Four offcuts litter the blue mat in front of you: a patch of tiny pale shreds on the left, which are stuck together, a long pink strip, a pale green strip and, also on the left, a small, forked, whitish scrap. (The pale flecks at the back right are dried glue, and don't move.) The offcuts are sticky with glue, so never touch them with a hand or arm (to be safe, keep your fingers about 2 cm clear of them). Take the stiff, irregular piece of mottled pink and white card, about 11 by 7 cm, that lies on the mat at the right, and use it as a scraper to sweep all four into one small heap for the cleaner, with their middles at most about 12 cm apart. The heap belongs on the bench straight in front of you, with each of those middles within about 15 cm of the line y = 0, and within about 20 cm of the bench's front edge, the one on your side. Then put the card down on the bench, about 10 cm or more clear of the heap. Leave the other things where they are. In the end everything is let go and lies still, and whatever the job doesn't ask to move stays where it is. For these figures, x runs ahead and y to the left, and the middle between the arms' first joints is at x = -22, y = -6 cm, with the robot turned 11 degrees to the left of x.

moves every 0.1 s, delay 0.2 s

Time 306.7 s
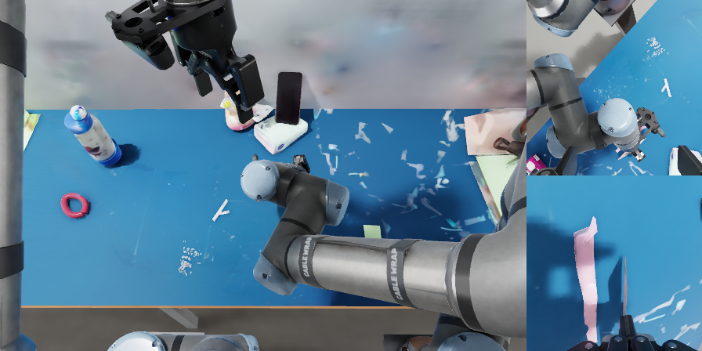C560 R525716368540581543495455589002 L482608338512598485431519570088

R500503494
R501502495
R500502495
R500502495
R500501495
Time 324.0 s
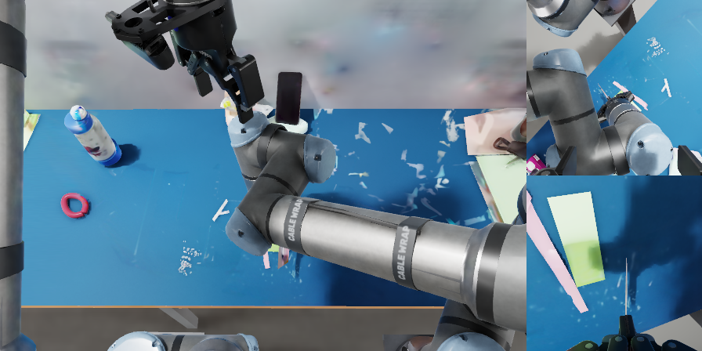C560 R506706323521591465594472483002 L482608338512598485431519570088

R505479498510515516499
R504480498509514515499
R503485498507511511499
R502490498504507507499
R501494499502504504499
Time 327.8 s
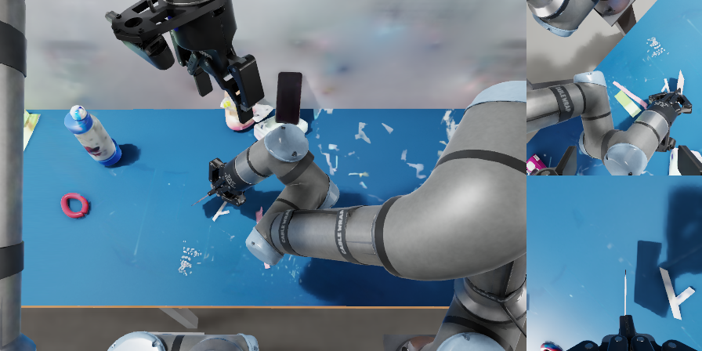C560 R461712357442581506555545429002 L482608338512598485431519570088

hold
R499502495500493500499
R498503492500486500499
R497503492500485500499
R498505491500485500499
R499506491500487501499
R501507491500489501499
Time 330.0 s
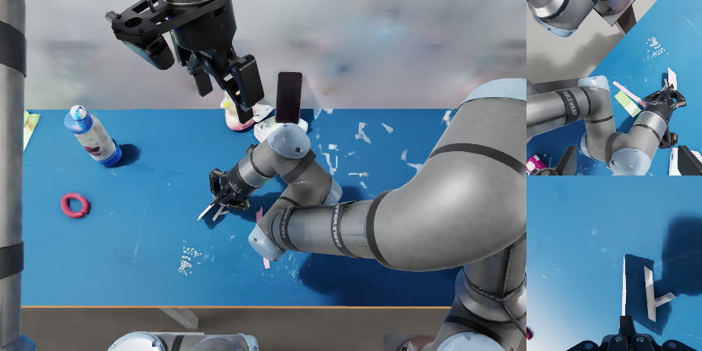C560 R462717352442581494569545443002 L482608338512598484431519570088

R503501496
R503502496
R504502496
R504502497
R503502497
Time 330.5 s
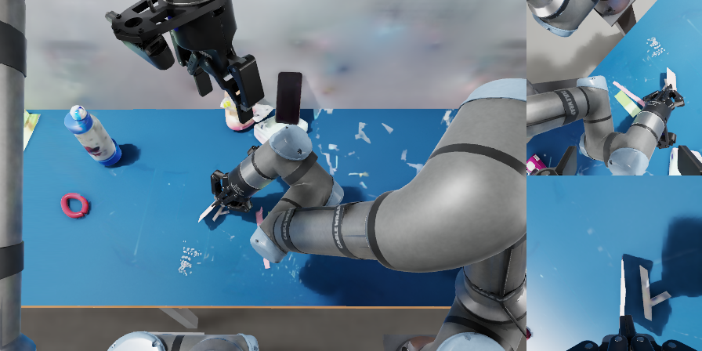C560 R463717351441581494569546444002 L482608338512598484431519570088

R503502497
R502502498
R502502498
R502502498
R502502498
R502502498
R502502498
R502502498
R502502498
R502502498
R502502498
R502502498
R507501495499501499499
R511501491499503499499
R515500488499504499499
R518500485500505500499
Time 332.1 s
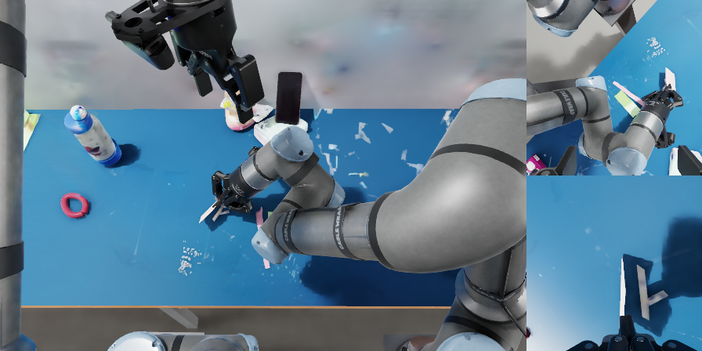C560 R464717350441581494569546443002 L482608338512598484431519570088

R517500487500504500499
R517500486500506500499
R517500485500507500499
R518500484500509500499
R518500483500510500499
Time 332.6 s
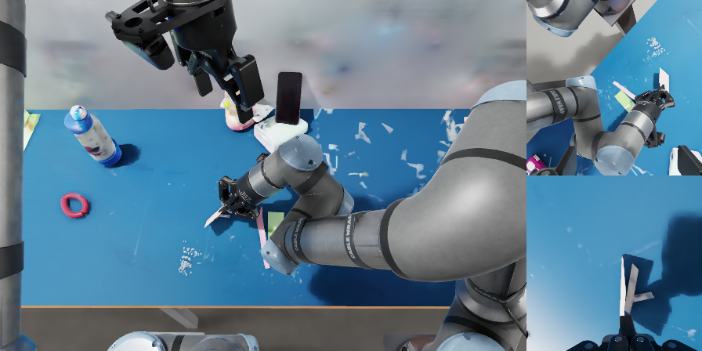C560 R468717347441581496566546440002 L482608338512598484431519570088

R516500485500509500499
R516500485500506500499
R516500485500504499499
R517500484
R518500483500502499499
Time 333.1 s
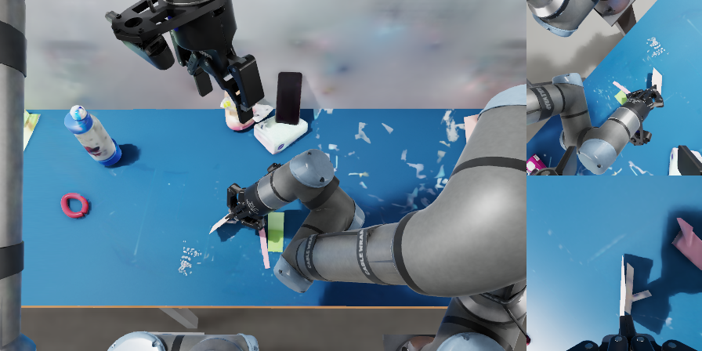C560 R473717342441581501560546435002 L482608338512598484431519570088

R516500485
R516500485
R515500485
R515500485
R515500486
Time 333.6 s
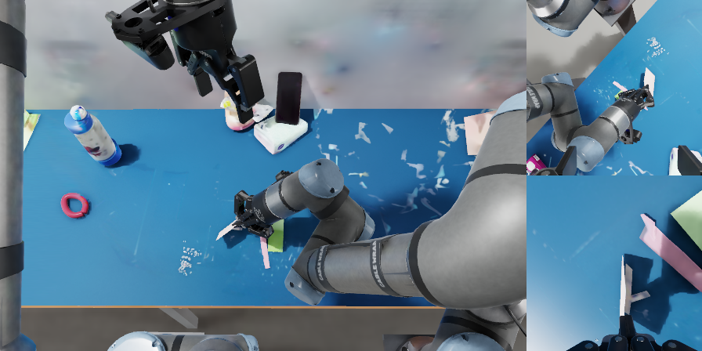C560 R477717338441581503559545433002 L482608338512598484431519570088

R514500486
R513500488
R511500489
R510500490
R505495495
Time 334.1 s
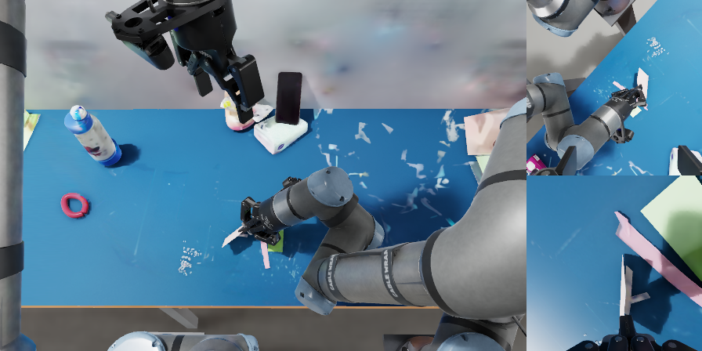C560 R481717333441581503559545433002 L482608338512598484431519570088

R501490499
R497484503
R495480505
R494482506
R496487504
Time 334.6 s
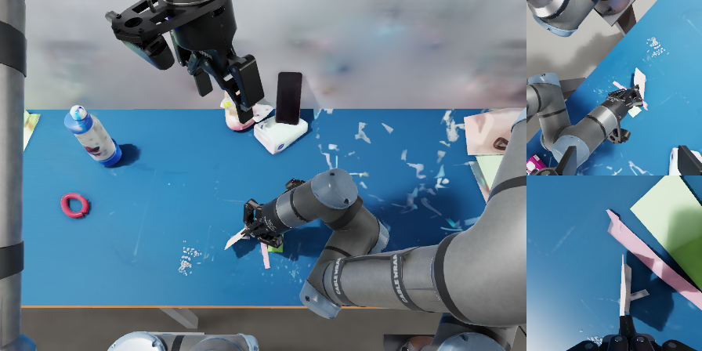C560 R482716332442581502559545433002 L482608338512598484431519570088

R497491503
R499495501
R499497501
R500498500
R500498500
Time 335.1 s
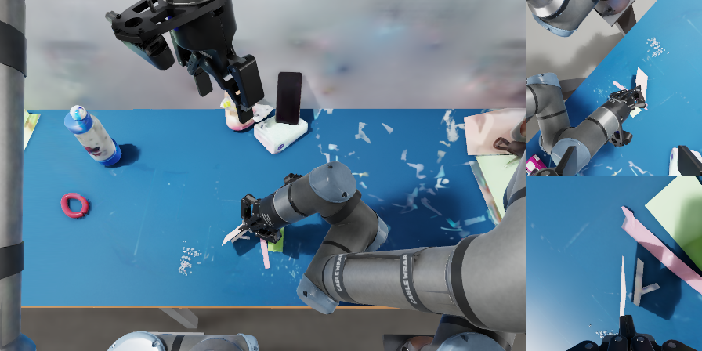C560 R481713333442581503559545433002 L482608338512598484431519570088

hold
hold
hold
hold
hold
hold
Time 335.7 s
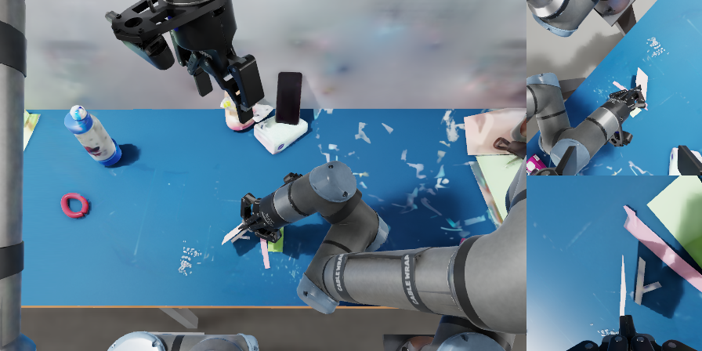C560 R481712334441581503559545433002 L482608338512598484431519570088

R490501498500497500499
R464502492500487499499
R429502483500475499499
R396502472500463499499
R377502462500456500499
R400501467500464500499
R407500465499466501499
R428500470499473501499
